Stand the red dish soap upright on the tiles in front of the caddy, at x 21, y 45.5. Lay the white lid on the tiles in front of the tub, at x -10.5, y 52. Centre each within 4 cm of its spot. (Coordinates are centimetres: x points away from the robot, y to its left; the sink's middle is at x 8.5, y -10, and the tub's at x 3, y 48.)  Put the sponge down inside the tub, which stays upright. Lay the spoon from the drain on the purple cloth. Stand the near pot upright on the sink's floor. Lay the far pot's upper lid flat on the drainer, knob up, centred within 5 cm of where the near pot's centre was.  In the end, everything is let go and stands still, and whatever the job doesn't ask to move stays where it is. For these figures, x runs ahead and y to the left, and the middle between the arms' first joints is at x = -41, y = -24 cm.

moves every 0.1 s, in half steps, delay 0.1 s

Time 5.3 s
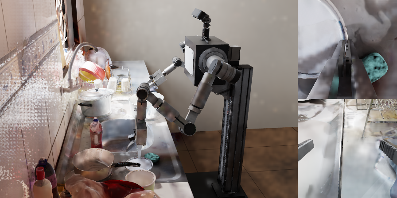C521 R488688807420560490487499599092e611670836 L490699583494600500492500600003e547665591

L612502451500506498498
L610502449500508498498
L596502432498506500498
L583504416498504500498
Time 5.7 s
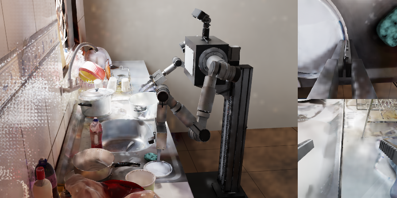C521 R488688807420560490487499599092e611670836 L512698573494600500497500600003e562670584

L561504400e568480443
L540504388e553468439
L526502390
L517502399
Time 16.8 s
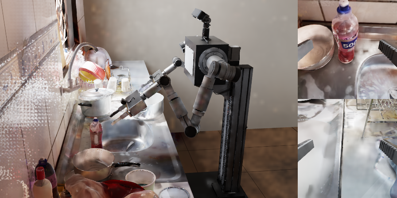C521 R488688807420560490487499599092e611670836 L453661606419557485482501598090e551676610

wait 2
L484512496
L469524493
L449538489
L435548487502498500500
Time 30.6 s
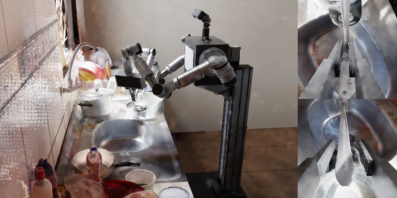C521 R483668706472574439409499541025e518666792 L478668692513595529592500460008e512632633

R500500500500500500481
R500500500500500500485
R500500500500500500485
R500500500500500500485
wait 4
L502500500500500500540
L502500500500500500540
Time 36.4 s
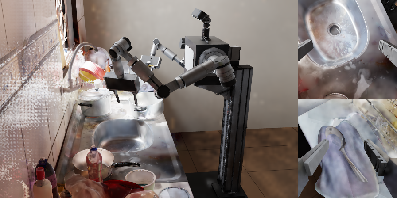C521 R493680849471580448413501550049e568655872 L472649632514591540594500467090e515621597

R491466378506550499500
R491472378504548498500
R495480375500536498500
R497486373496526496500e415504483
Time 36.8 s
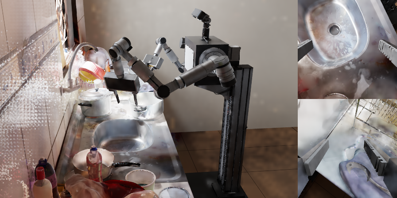C521 R491673820455582465441502580049e561664863 L472649632514591540594500467090e515621597

R499496373494522495500e394504471
R501500375496522496500
R501502373494522495500
R499500373494520495500
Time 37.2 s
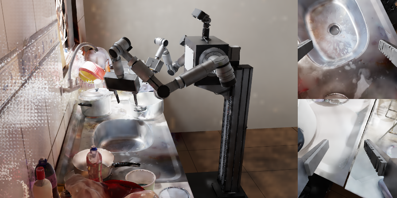C521 R491673796454583469455508589049e542666854 L472649632514591540594500467090e515621597

R500500389494518495500
R500500405496514498500
R503502434498510498500
R503500456498506500500
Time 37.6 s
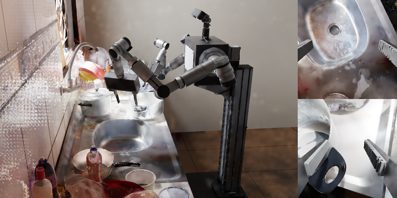C521 R492674775453584472467513594049e523668832 L472649632514591540594500467090e515621597

R500500480e487494487
R501500494e494494503
hold
hold
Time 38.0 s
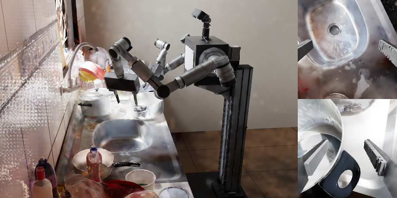C521 R492674771453584473469514594049e520668827 L472649632514591540594500467090e515621597

hold
R491516493
R482532484498500498500
R476546483
R471554485
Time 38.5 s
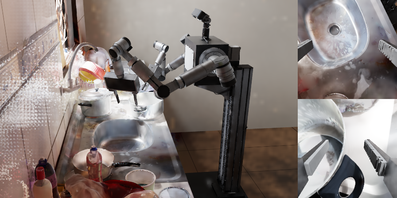C521 R489678768453584472469515594049e523669829 L472649632514591540594500467090e515621597

R477546488
R483536490
R490520495
R498506500
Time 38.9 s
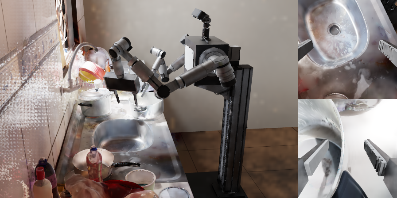C521 R485687765453584472469515594049e530672833 L472649632514591540594500467090e515621597

hold
hold
R500500500500500500460
R500500500500500500460
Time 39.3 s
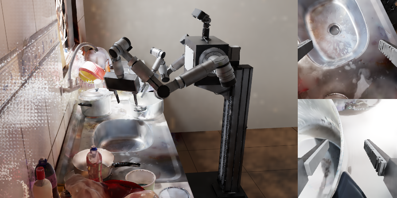C521 R485687765453584472469515594044e530673833 L472649632514591540594500467090e515621597

R500500500500500500460
R500500500500500500473
R500500500500500500487
R500500500500500500493
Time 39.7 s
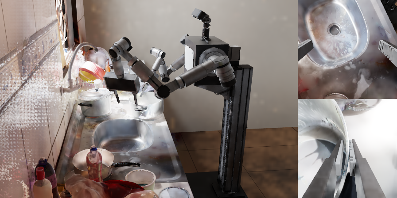C521 R484687765453584472469514594008e530672833 L472649632514591540594500467090e515621597

R500500500500500500493
R500500500500500500493
R500482498
R498462496
R486454464
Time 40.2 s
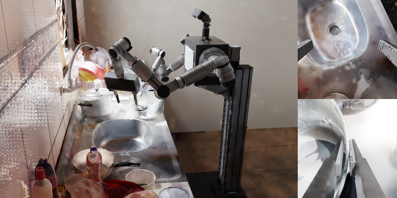C521 R485685767454585473470513594008e527671831 L472649632514591540594500467090e515621597

R473454431
R458470401
R448490386
R444498380
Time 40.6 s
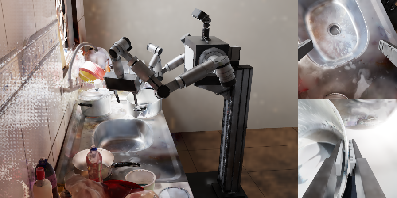C521 R478679751454585473469513594008e516666815 L472649632514591540594500467090e515621597

R444498382e486482404
R444498382e494482403
R446500380
R444498380
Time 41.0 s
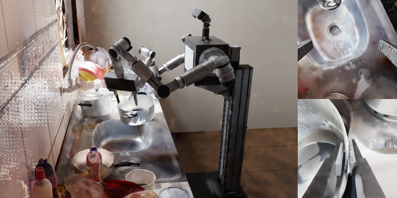C521 R466680726454585473469513594008e513662796 L472649632514591540594500467090e515621597

R444496380498500502493
R449508388e515472411
R455522397e527478414
R475558433
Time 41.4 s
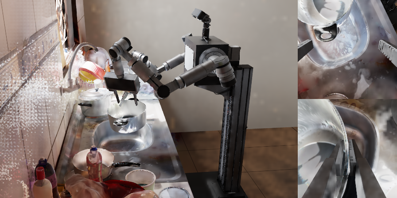C521 R454682703453584473470514594008e513655779 L472649632514591540594500467090e515621597

R489584469
R497600492
R500604500e544546505
R500598500e544542503
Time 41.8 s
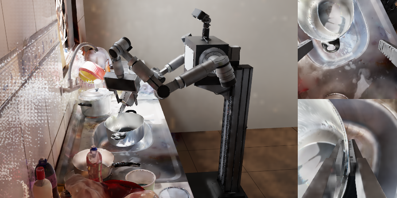C521 R451700697453584473469513594008e519659775 L472649632514591540594500467090e515621597

R502596500
R502574498
R500556500
R498540498
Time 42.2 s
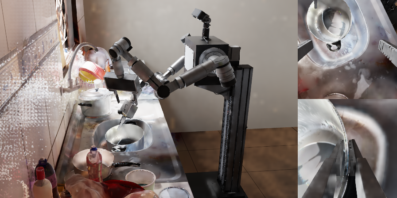C521 R451718697453584473469513594008e525665776 L472649632514591540594500467090e515621597

R500532500
R500516498
R500504500
hold
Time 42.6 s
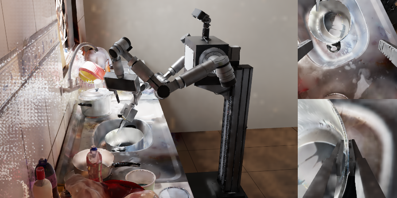C521 R451722697453584472470514594007e526666777 L472649632514591540594500467090e515621597

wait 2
R500500498498498500525
R500500500498498500525
R509484507500500500518
R519466512500500500505
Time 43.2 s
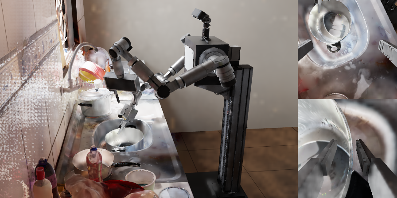C521 R452721696453584471469515594029e526667777 L472649632514591540594500467090e515621597

R532436521
R539412530
R520392536504494504523
R500380540509488507523
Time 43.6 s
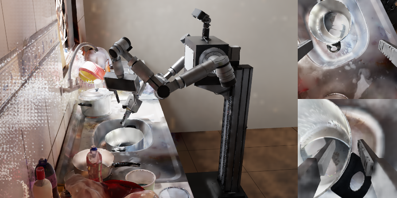C521 R458706701453584471468514594036e525667780 L472649632514591540594500467090e515621597

R485372543509484509514
R479374542509484509500
R466386555509484511500e457460504
R457394566509484511500e461462510
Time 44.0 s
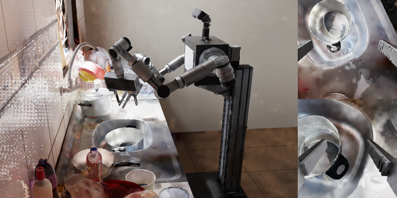C521 R455680710451583472457505590054e516659782 L472649632514591540594500467090e515621597

R443420584506494505500
R432436593
R423460603
R418474606498502502500e479490546
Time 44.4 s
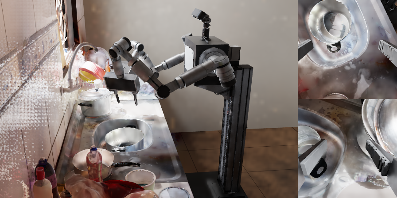C521 R443664728450582473453500588054e507652788 L472649632514591540594500467090e515621597

R420482606500504500500e486492541
R423486604
R430484591498502502500
R440486578
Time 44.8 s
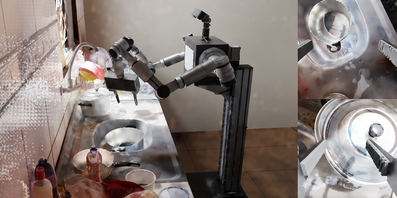C521 R427661750449582474455500589054e503649797 L472649632514591540594500467090e515621597

R458492554e491488513
R472492537500502500500e496490500
R488496517
R498498504
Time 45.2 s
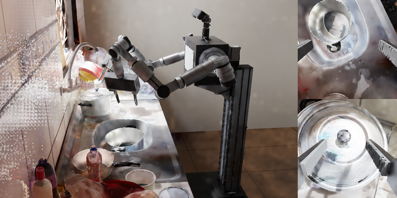C521 R419659761449582474456501590054e501647802 L472649632514591540594500467090e515621597

hold
hold
R491514491
R484530482
R478544478502500502500
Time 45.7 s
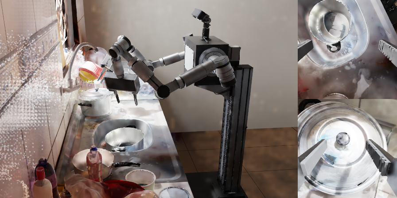C521 R417661760448582474456501590054e501647801 L472649632514591540594500467090e515621597

R474550479
R478542484
R481532490e508508479
R488516495e508506483
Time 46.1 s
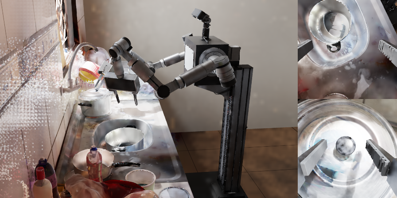C521 R412670756448582475456500590054e503649799 L472649632514591540594500467090e515621597

R498506496
hold
hold
hold
R500498502500500500460
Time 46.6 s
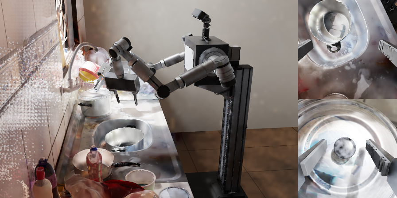C521 R412672756448582475457499590054e503650797 L472649632514591540594500467090e515621597

R500500500500498500460
R500500500500498500460
R500500500500500500468
R500500500500500500471
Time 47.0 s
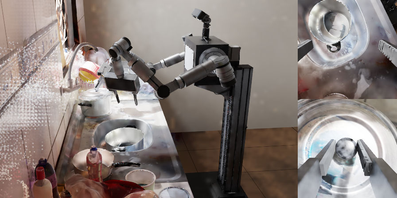C521 R412672755448582475456499590029e503650797 L472649632514591540594500467090e515621597

R500500500500500500471
R500500500500500500471
R500482500
R502462500
R539458494
R574462486
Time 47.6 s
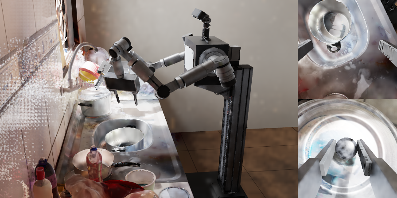C521 R413667755448582475456499590029e503649796 L472649632514591540594500467090e515621597

R603486479
R619502476e550556469
R627510477e554556465
R627508475
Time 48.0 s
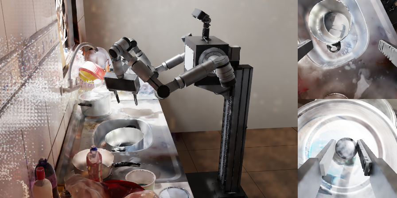C521 R436664751448582475456500590029e509656793 L472649632514591540594500467090e515621597

R625508475
R625508477
R625508477
R625508475
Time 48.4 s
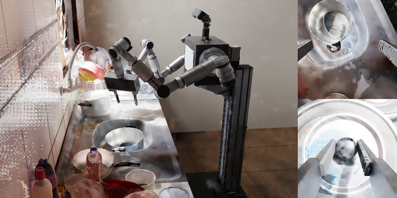C521 R462665746448582475456500590029e520665787 L472649632514591540594500467090e515621597

R613528478
R599548480
R556578488
R517602496
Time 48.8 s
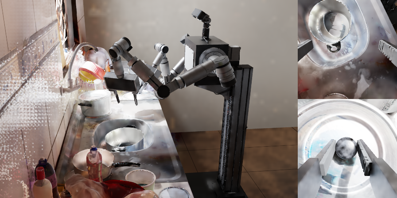C521 R484673741448581474456500590029e532673786 L472649632514591540594500467090e515621597

R502606502
R500600502
R500578502
R502560502
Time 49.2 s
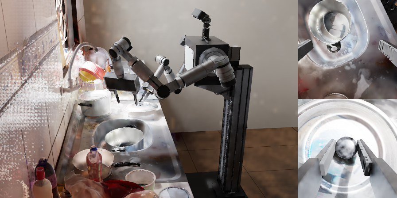C521 R484693741448582475456500590029e549683796 L472649632514591540594500467090e515621597

R500544500
R500534500e531508513
R500518502e520504504
R502506500
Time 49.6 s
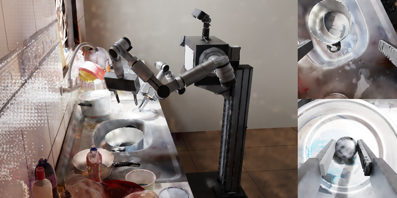C521 R484701740448581474455499589029e555685801 L472649632514591540594500467090e515621597

hold
hold
R500500500500502500527
R500500502500502500527
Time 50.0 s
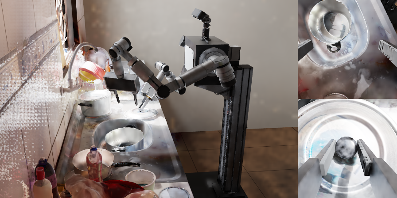C521 R484702741447581474455500590031e556686801 L472649632514591540594500467090e515621597

R508488505500500500522
R515476508500500500509
R535458516498500502500
R548444523
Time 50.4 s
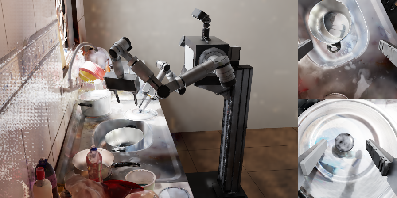C521 R487699743448581475456499590055e557686802 L472649632514591540594500467090e515621597

R565448533495500514500
R576454538490500523500
R572468538490500519500
R561476533492502515500
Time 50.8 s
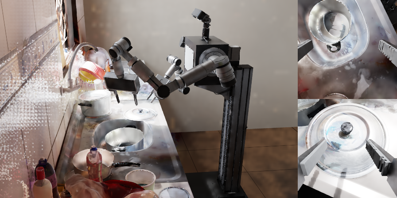C521 R501688749439574470456500590055e565687807 L472649632514591540594500467090e515621597

R542484522495502510500
R529488515497500508500
R513494507e551496509
R506502503
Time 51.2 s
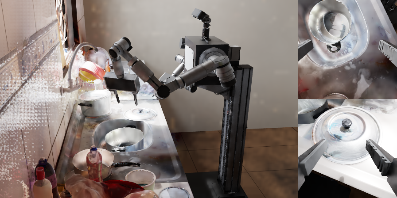C521 R509684753434568468456500590055e578687816 L472649632514591540594500467090e515621597

hold
hold
hold
hold
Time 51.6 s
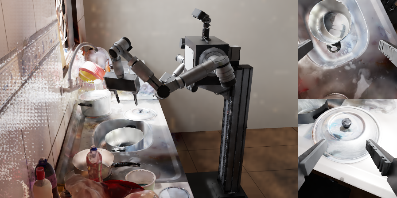C521 R509684753434568468456500590055e580687816 L472649632514591540594500467090e515621597

hold
hold
hold
hold
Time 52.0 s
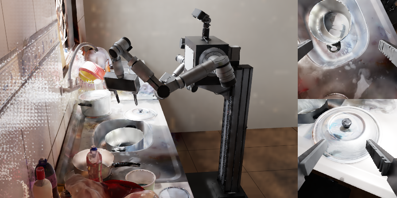C521 R509684753434568468456500590055e580687816 L472649632514591540594500467090e515621597

hold
hold
hold
hold
